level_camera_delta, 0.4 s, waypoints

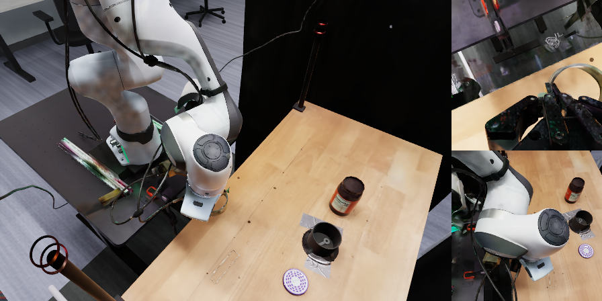R -69 679 409, -13 96 25, 88 -1 48, 4. Camera 762, 0 74 68, 100 0 0

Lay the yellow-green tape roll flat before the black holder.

R637527498503499502496
